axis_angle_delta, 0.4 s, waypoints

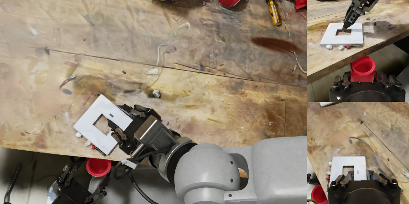R 349 177 13, 39 43 -82, 77 -64 3, 30. L 247 208 -63, 59 -49 -64, -64 -77 0, 54. Camera 289 203 847, 10 -12 -99, -2 -99 12

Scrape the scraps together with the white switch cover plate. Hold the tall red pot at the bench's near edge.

right position: -1.4 1.0 -0.1; rotation: 0.17 0.99 0.00 0.5; gripper: 0.0
left position: 0.1 0.9 0.0; rotation: -0.71 0.05 0.70 0.4; gripper: 1.3
